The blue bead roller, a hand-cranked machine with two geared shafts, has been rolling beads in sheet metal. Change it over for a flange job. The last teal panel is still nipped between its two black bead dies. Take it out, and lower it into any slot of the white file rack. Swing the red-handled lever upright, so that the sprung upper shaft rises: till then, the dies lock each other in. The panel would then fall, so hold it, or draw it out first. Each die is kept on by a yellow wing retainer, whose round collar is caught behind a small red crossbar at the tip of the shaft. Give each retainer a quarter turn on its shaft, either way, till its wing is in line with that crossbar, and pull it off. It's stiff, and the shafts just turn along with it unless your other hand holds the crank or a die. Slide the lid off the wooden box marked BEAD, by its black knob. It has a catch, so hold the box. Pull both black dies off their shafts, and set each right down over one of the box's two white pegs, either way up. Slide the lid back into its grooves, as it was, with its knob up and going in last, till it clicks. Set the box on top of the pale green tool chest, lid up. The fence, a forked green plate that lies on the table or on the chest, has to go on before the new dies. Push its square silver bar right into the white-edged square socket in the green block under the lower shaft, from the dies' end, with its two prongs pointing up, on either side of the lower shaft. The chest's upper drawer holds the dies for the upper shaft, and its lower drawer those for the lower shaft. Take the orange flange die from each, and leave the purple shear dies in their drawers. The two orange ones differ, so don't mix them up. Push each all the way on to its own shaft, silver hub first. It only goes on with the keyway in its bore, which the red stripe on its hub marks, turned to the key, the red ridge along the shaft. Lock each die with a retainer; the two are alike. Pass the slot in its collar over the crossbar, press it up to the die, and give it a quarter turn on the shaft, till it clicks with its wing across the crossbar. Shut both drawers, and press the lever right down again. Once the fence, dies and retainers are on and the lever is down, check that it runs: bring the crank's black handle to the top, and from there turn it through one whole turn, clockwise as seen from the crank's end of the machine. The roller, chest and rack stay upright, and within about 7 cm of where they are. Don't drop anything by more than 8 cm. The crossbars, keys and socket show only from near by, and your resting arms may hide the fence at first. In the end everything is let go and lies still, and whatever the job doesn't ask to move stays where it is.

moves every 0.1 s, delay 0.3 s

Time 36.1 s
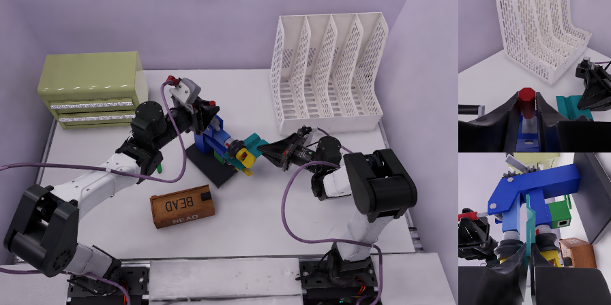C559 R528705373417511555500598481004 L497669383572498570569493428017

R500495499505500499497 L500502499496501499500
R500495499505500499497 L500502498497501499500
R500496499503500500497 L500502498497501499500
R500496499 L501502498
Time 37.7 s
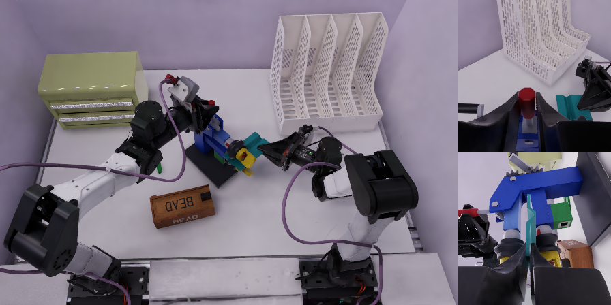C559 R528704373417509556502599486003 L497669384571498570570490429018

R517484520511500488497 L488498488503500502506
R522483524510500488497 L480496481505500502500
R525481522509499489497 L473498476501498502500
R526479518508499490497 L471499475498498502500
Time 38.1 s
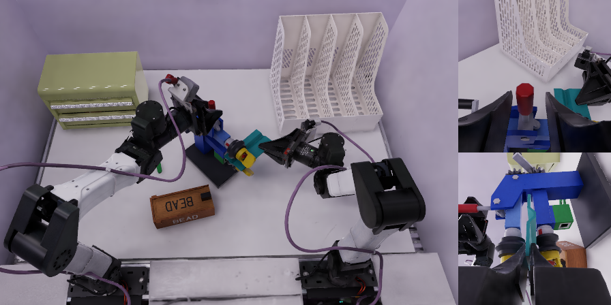C559 R530701374418511556510599495003 L497670383572501569569486429039

R527473507507499491497 L473505486486494501508
R527467497506499493497 L475514495475491499508
R525466497510502490497 L478522504464488497509
R522469502515505486497 L478520510459486495500
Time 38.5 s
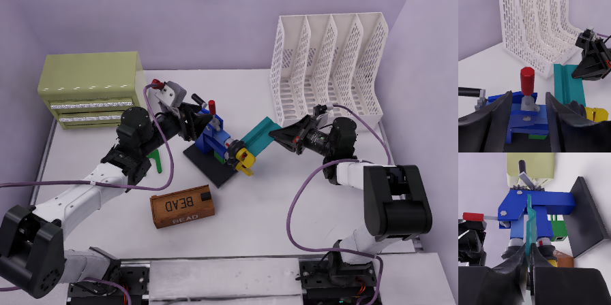C559 R537696381421515559521598504003 L490667377571500571570485430041

R519479513520510480497 L479516518458483494500
R519487523524514475497 L480520523456480495500
R521490530527519472497 L483522529455478495500
R522488535529521469497 L484520532455476495500
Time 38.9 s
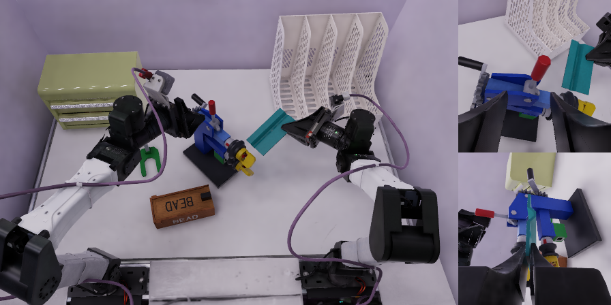C559 R544686380424515563531594516003 L484668378565518574574463444050

R521484536530523468497 L485521533457473496500
R521481536531524467497 L485525531458471496500
R524478538532525466497 L487535526459469497500
R526475539533526466497 L487542522459467498500
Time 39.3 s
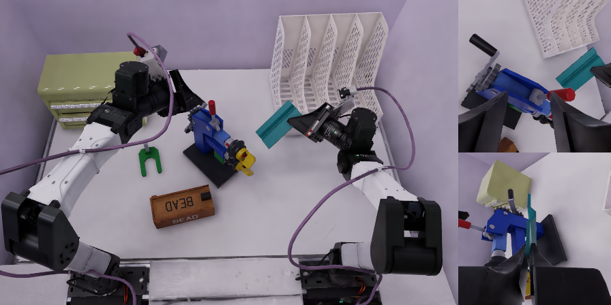C559 R549687386438517577557577528003 L481669389553544572578440479050

R528474539531528465497 L488547520462467500500
R529475539529530466497 L489547519465468500500
R527483542523529469497 L491545516474475502500
R527486544520527473497 L494542513481482502500
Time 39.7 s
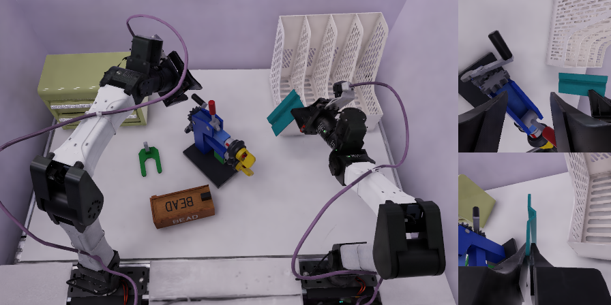C559 R552685394459512590583545532003 L480675401538567563573436524050

R521493546514521481497 L494533507489489503500
R515497546510515488497 L496522506495494504500
R508509538504509493497 L496510505499497504500
R504525529498505496497 L496505504501499504500
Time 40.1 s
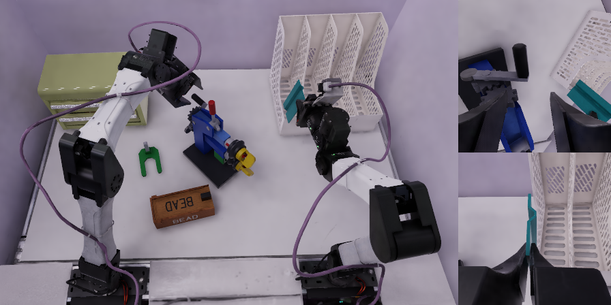C559 R557687404481507598598512518003 L480688407526582550562446556050

R502532520495503498497 L497505503501500504500
R501532516495502499497 L497505503501501504500
R500526514497502500497 L497505503501501504500
R500522513498502500497 L497505503501501504500
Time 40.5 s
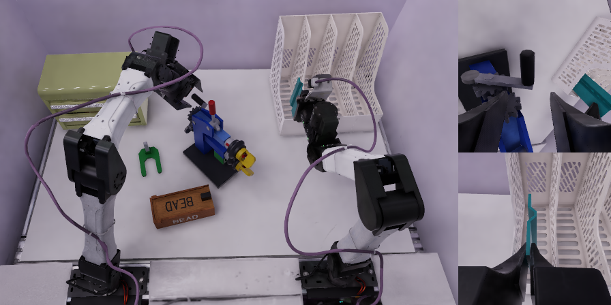C559 R560697413490512599599501510003 L479691408524584549560448561050

R501513513500502501497 L497504502501501504500
R500505512502502502497 L498503502501501503500
R500499511502502502497
R501499509502502502497
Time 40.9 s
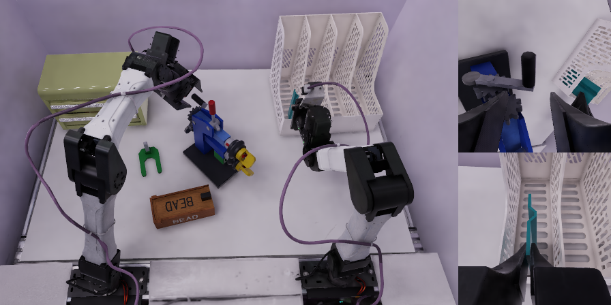C559 R560710414491522597600499510003 L479692408523584549560448561050

R501499509
R501499508
R501499508
R501499508
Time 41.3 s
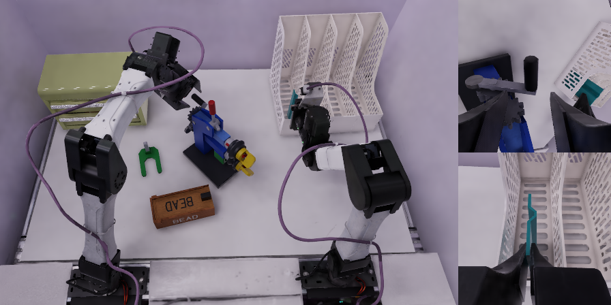C559 R560711415491522597600499510003 L478692408521585549561449561050

R501499507
R501499504
R501499502
hold
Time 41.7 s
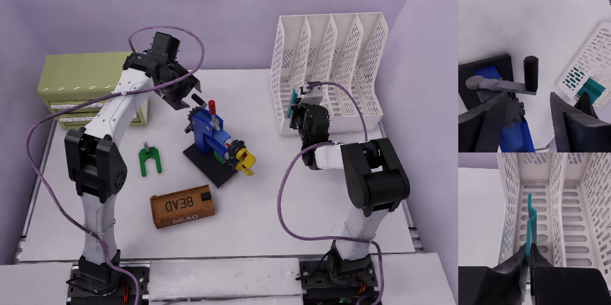C559 R560711416491521597600499509003 L478692408521585549562450560050

hold
R499499501500500501515 L502505504
R499499501500500500515 L503510507
R499499500500500500530 L504515511499501499500
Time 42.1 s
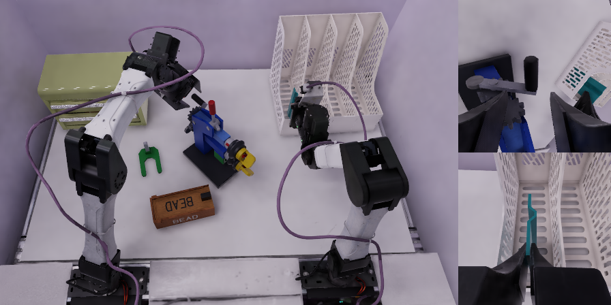C559 R560711417492520598600500508003 L478692408521585549562450560050

R500498500500500500518 L505518514
R500495496500500500512 L505517515
R500493491 L505514513
R501486480 L504507509
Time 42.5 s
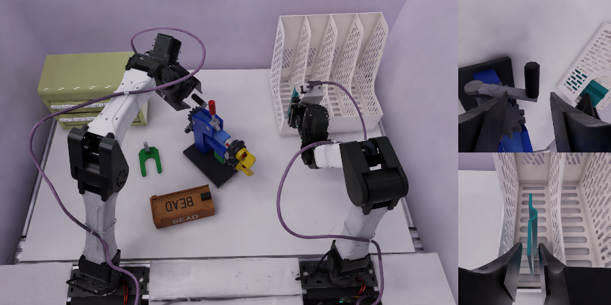C559 R560711417492520598600500508027 L479696410521585548562450561050

R502480470 L503502507
R502476464 L502498505
R501474465 L502497503
R499486473 L501497502
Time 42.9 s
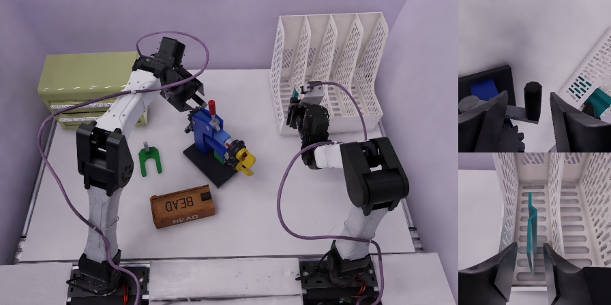C559 R560710415493521597600500508033 L480701413520586547562452561050

R499499479497499499500 L501498501
R499507486496499499500
R499510489496499499500
R499507490497499499500
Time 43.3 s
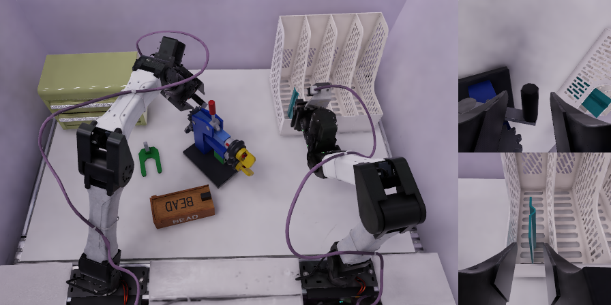C559 R561701408493517598600501507033 L480701414521585548562451561050

R498504491
R498504491
R498502493
R499499495
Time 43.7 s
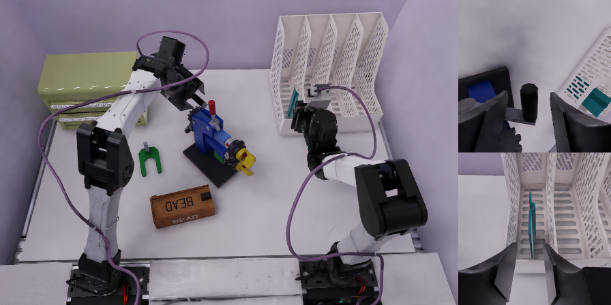C559 R561702407493518598600501507033 L480701414521585548562450560050

R500498498
hold
hold
hold
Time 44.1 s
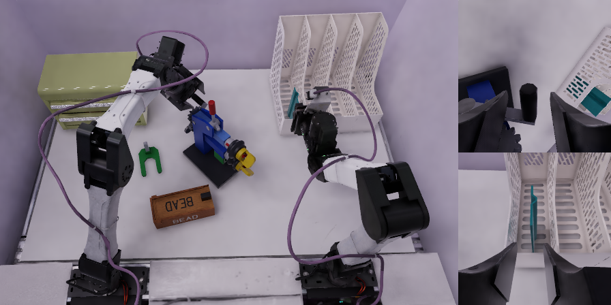C559 R561703405492520598600501508033 L480701414522585548562450560050

R490497483497495506510 L500500500500500500484
R481494465495490512510 L500500500500500500484
R470489446493484519510 L500500500500500500472
R462484437492480524500 L500500500500500500483
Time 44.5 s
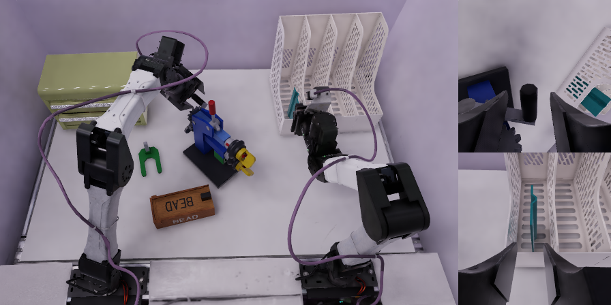C559 R561703404492520598600501508034 L480701414522585548562450560048

R457488432489477527500 L500500500500500500476
R455496428486475528500 L500501499499500500487
R454501426483474528500 L500501499499500500482
R454502425482474528500 L500501499499500500483
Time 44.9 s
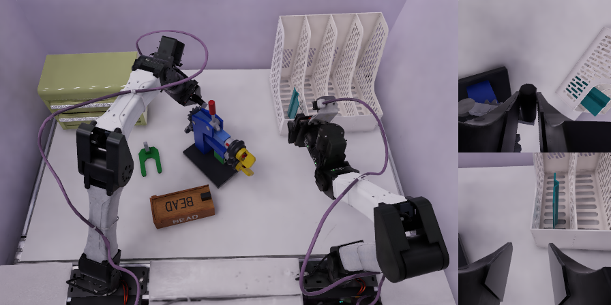C559 R555696389477520595597516520045 L480700414522585549562450560019

R454500425482474527500 L500501499499500500483
R455500425481474527500
R458503441482478523500
R461505457484482519500
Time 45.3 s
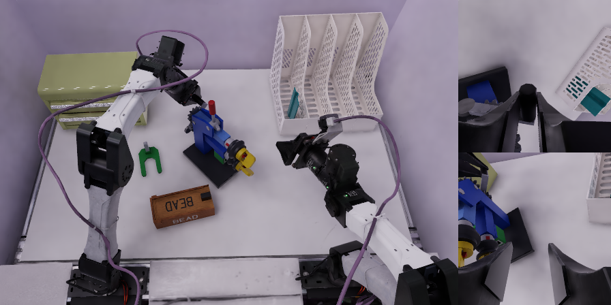C559 R543691367451517585582543539045 L480700415522585548562450560019

R468509482486489512500
R474510500490494507500
R484503508495498504500
R491496509500500504500
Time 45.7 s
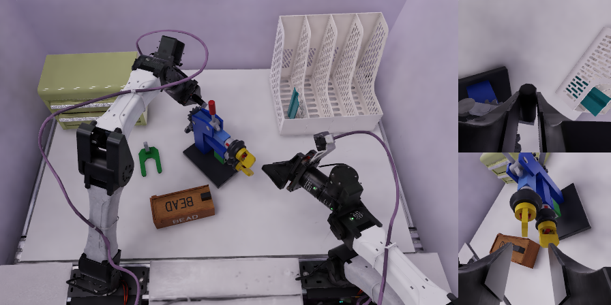C559 R531689349430512570560563549045 L480700414522585548562450560019

R497488507503501504500
R498484506505501504500
R498488505504501503500
R498489505503501502500
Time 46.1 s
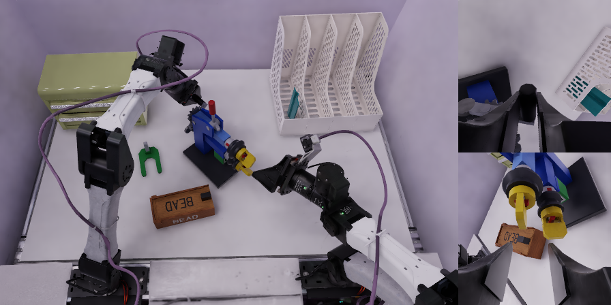C559 R526695349427519566557569544045 L480700414522585548562450560019

R498491504503501502500
R499493503
R499495503
R499497502
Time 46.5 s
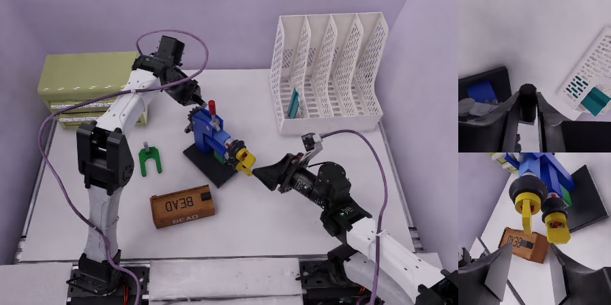C559 R526693349427515567556569545045 L480700414522585548562450560019

R499498501
R500499501
hold
hold
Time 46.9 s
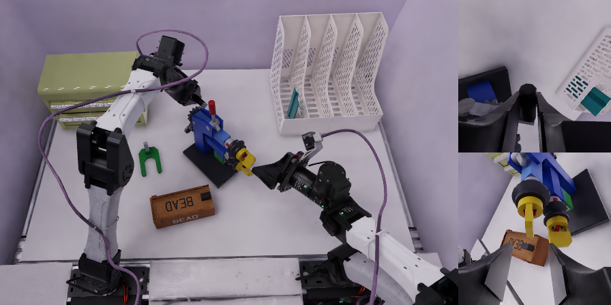C559 R525692350427514567555569546045 L480700414522585548562450560019

hold
R496501503
R492503507
R487503511501500499500
R485502514
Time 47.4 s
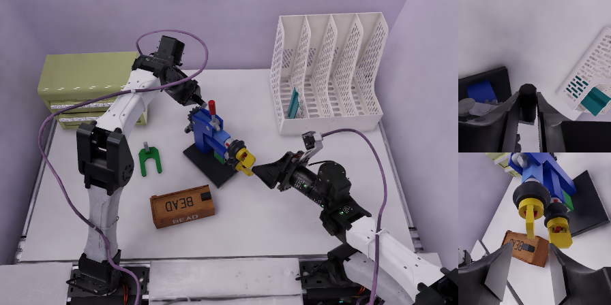C559 R525691350427513567555569546045 L480700414522585548562450560019

R486498514503501499500
R488496514504501500500
R492494510505502500500
R496495507504501500500
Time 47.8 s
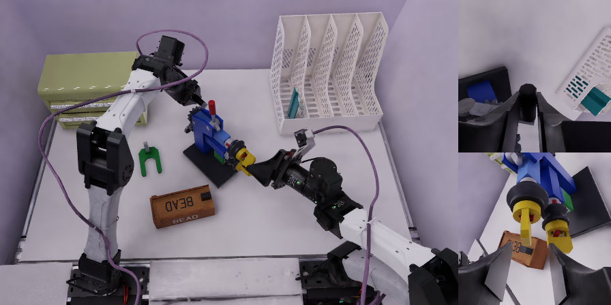C559 R521694353427517566556569545045 L480700414522585548562450560019

R499496503503501500500
R500496502503501500500
R501499502
hold
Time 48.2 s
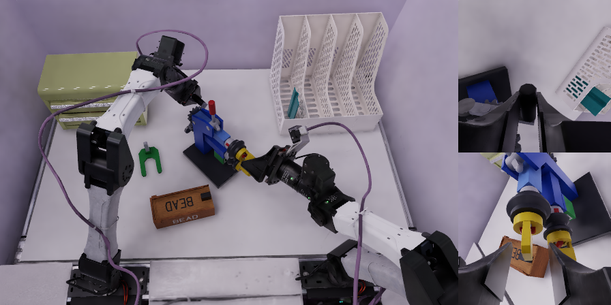C559 R519694355427515567556569545045 L480700414522585548562450560019

hold
R500502500
R500503499
R500503499
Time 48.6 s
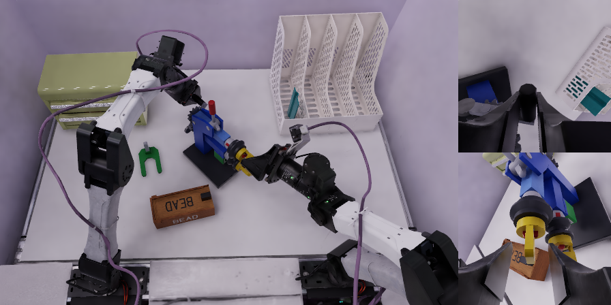C559 R519692356428513568556569546045 L480700414522585548562450560019

R500503499
R500503499
R500502499
R500502499
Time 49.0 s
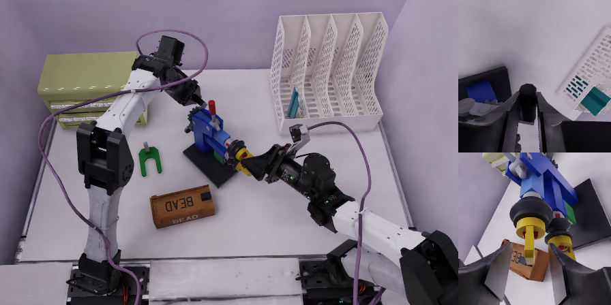C559 R519692356428513568557568547045 L480700414522585548562450560019

R500502499
R501502499
R501502499
R501502499
R501502499
R501502499
R501502499
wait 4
R500500500500500500484
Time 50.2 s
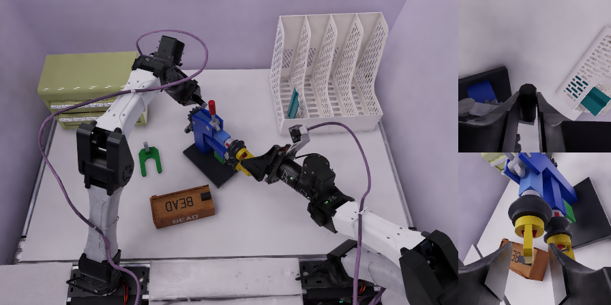C559 R519693356428514568557568547045 L480700414522585548562450560019

R500500500500500500484
R500500500500500500488
hold
hold
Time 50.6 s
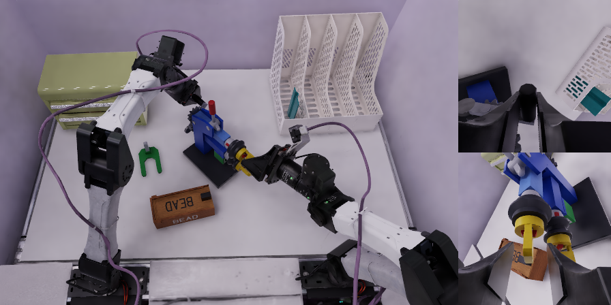C559 R519693356428514568557568547036 L480700414522585548562450560019

hold
R500500500500500500482
R500500500500500500482
R500500500500500500487
hold
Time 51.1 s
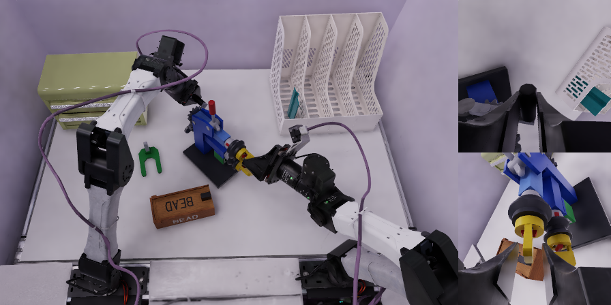C559 R519693356428514568557568547027 L480700414522585548562450560019

hold
hold
R500500500500500500487
R500500500500500500487
R500501500500500500492
